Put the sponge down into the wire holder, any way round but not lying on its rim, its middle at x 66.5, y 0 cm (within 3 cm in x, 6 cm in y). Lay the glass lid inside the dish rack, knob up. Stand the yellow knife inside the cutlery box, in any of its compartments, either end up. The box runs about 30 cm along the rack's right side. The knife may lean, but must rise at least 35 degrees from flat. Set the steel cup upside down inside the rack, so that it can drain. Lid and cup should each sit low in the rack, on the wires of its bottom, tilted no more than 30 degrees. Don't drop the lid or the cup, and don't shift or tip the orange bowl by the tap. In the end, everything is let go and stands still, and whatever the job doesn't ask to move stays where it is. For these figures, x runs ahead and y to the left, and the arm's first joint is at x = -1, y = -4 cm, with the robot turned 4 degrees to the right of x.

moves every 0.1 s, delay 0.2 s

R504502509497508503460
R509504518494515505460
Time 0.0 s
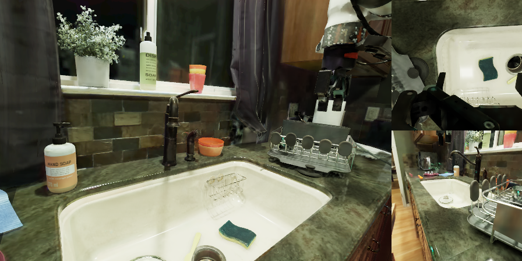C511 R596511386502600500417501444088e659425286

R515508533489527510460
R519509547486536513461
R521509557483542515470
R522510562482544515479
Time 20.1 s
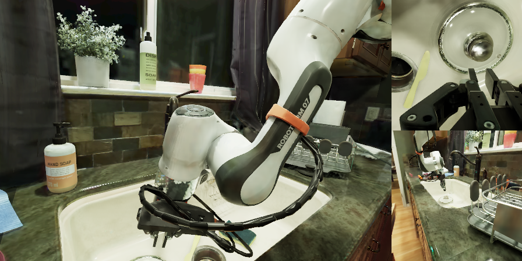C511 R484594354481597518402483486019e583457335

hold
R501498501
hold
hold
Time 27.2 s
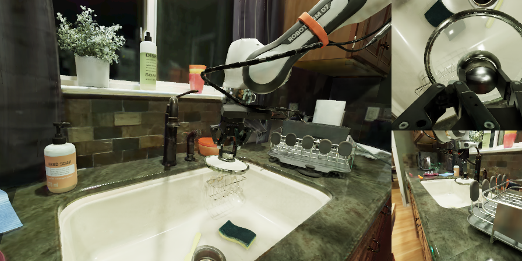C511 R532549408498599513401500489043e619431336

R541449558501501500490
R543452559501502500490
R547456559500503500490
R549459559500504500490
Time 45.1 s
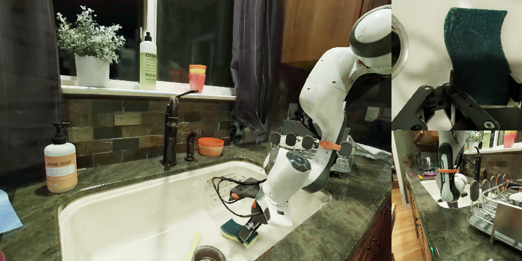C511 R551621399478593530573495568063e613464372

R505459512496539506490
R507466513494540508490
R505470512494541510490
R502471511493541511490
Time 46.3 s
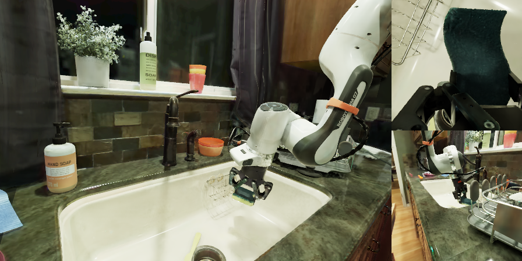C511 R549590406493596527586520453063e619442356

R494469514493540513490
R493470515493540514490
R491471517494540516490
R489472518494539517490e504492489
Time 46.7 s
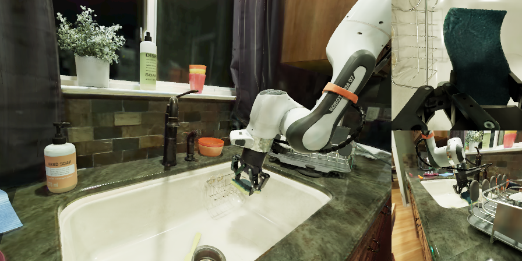C511 R548582410491597523557524421063e622439353

R486473521495538520490
R483474523496538522490
R482476527498537523490
R481477530499537524490
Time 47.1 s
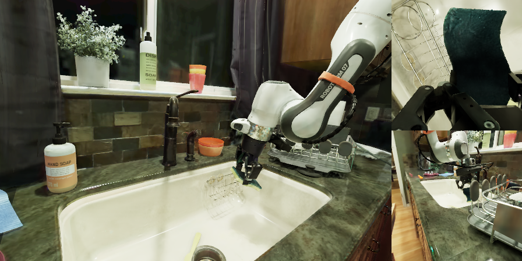C511 R546574415484596522516525404062e624436351

R478480534501535526490
R476481536502534527490
R473484538503533528490
R471487540503533529490
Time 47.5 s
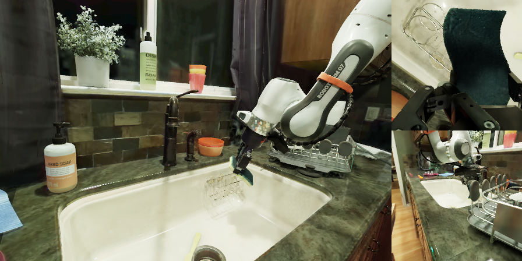C511 R542568423471591530474523406062e623436350

R469491541504532529490
R469494542505531528490
R471497540505526524490
R473498538506522520490
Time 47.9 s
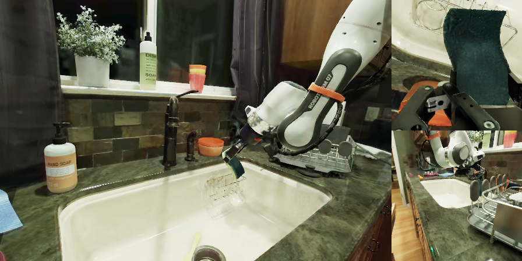C511 R537562433459579545438511422062e614439348

R479499531505514512490
R484500524505507507490
R488500518504503503490
R491500516504501502490
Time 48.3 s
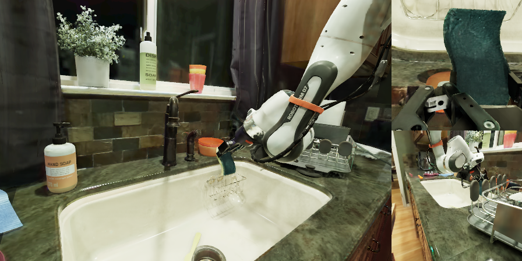C511 R532561439456571555422500438062e604444347

R491500514503500501490
R490501512503500501490
R491502510
R494503507
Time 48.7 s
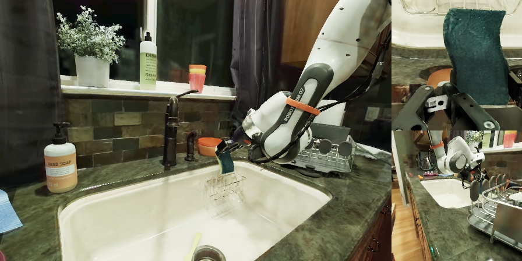C511 R531561442455569557420499439062e603445347

R496502504
R499501502
hold
R502498499
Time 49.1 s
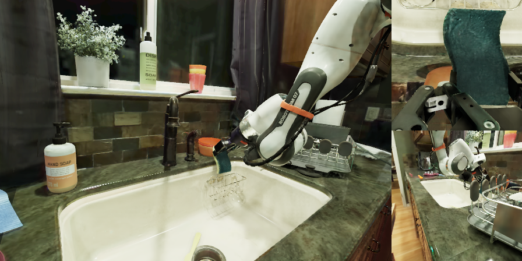C511 R529562444455568558420499439062e601448348

R502498498
R501498498
R501499498
R501499498
R501499498
R501499498
R501499498
R500509497499500499490
R499520496498500498490
R498531495497500497490
R497539494497500497490
R496534497497500497490
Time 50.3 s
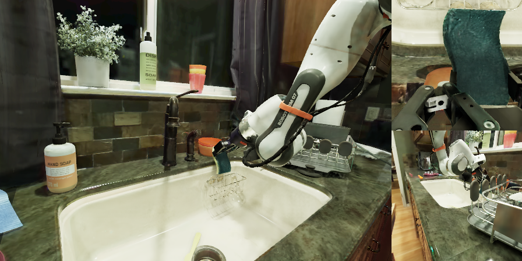C511 R529563444455568558420499440062e600449349

R495531499498499498490
R495527502498499498490
R495524503
R495520503
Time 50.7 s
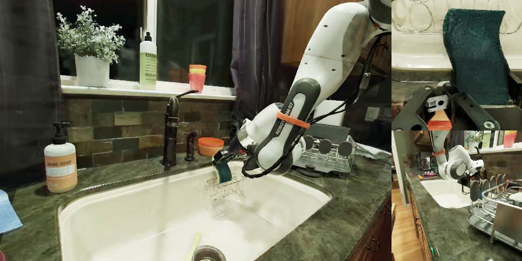C511 R529572441458571556420500440062e597452350

R496518503498500499490
R496517503
R497516503
R498517503498500499490
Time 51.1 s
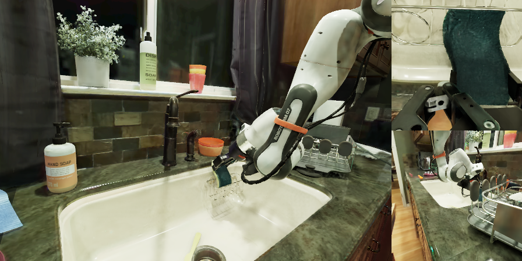C511 R529576440458572555421501439062e595454351

R498517503
R498516503497500499490
R497513504
R497511504
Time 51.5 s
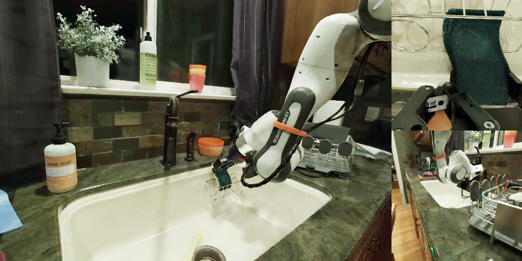C511 R529579440459573554421501439062e595456352

R497509505
R498508504
R498508504
R498508504
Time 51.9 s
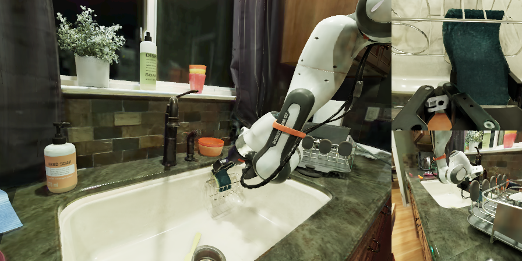C511 R529580440459574554421501439062e594457352

R498507504
R498505503
R499503501
hold
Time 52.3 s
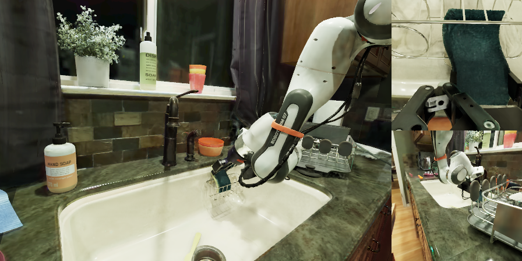C511 R529582441460574553420500440062e595457353

hold
hold
hold
hold
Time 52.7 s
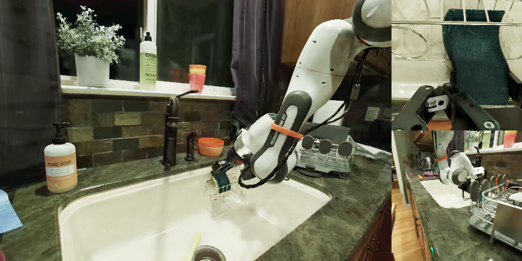C511 R529582441459575553421500439062e595458354

hold
R501499499500500500526
R501498499500500500526
R501498499500500500526
R501498499500501500521
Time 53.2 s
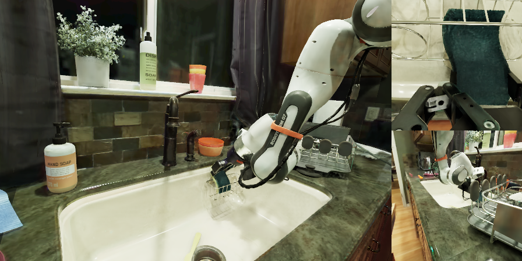C511 R529582441459575553421500439064e595458354

R507488492500501500512
R512478485
R515474471493507497500
R516472459487513493500
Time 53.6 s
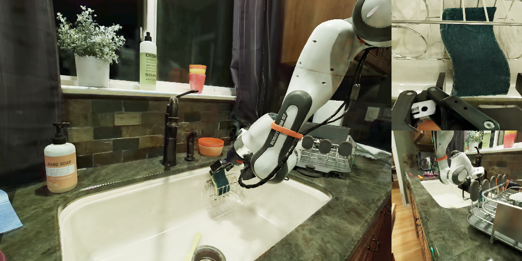C511 R529582441459575553421500439088e595457353

R509483453479519490500
R500491451475523489500
R494503451473526490500
R490512456473528491500
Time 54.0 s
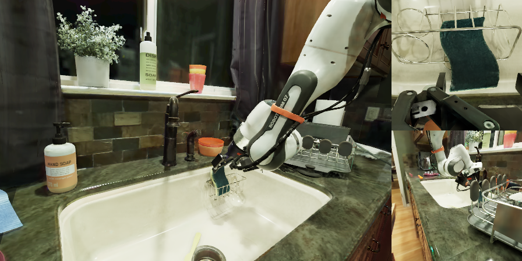C511 R531577433471584547414499449088e595449344

R485521457473529493500
R480527458473529495500
R474535454474530498500
R468543449474530500500
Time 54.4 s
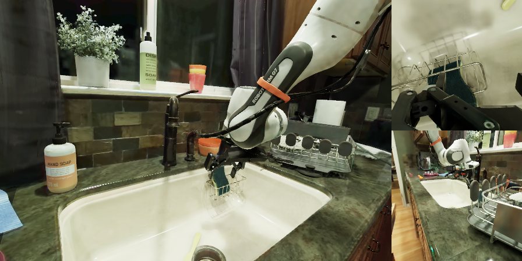C511 R528580417490597524404496473088e592446333

R464548444475530502500
R463550443475530502500
R468544451478527502500
R471538460481524502500
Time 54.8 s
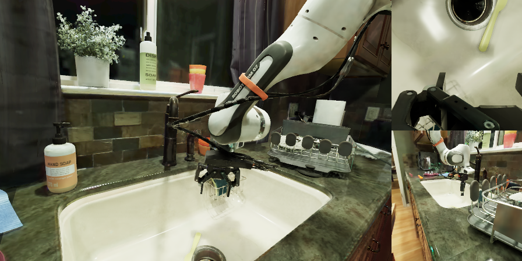C511 R521590400494600499400494503088e588451334

R480525477487517502500
R487515489492511501500
R492507497496507501500
R493504499497505501500
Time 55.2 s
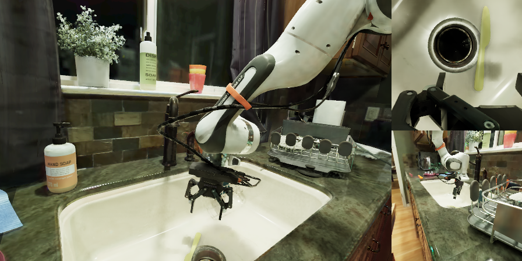C511 R514600387491598484403495523088e584457337

R494504499498504501500
R495504498498504500500
R496505499499503500500
R497504499
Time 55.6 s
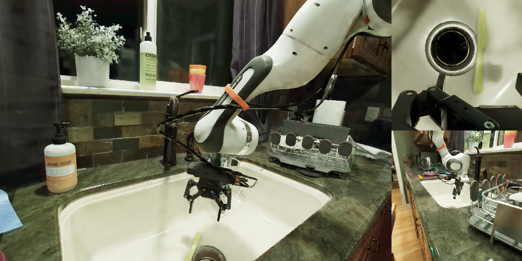C511 R513600387489598482404494526088e584458338

R499503500
hold
hold
hold
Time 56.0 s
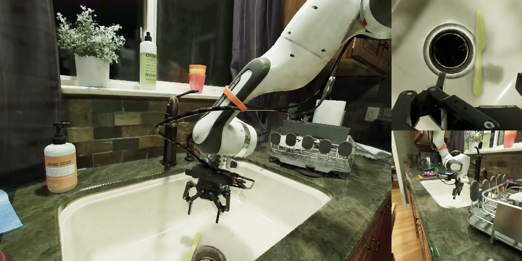C511 R513601387489598481404495528088e583459338

hold
R498510506500500499460
R497520512500500498460
R494532518499500497460
R493541522499499496465
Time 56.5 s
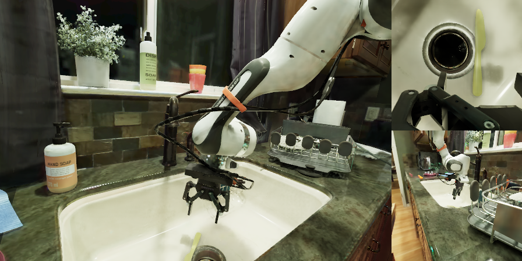C511 R512602387489598481404495528081e583460339

R494536520499499496474
R493535518500499497483
R493531514500499497492
R494526511500498497500
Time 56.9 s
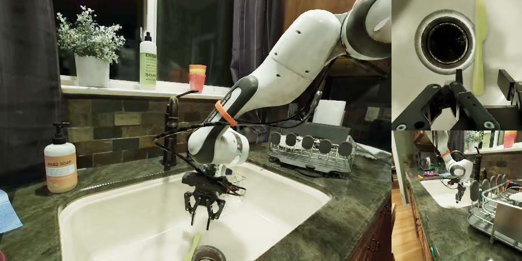C511 R511612392491598480404498529045e579469342

R495523508
R497520506
R498517504
R499512503
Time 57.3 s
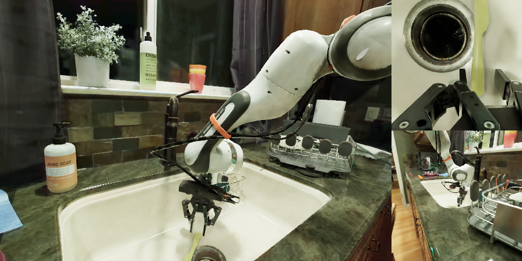C511 R510619395493598480404499529041e577477345

R499510503
R499509503
R500509502
R500510502
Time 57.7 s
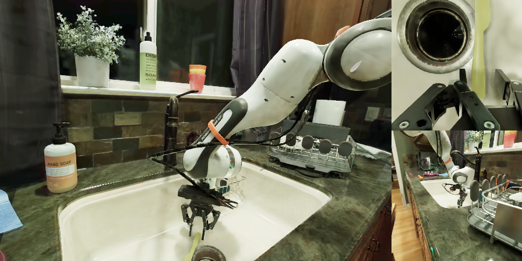C511 R510623395493598480404500528041e576480346

R501509502
R500507503
R500504503
R500502503
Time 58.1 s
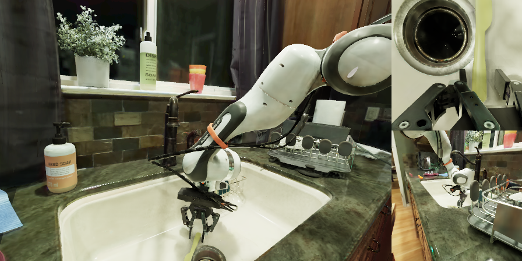C511 R510626395494598479404500528041e576482346

R500501502
R501501502
R501501502
hold
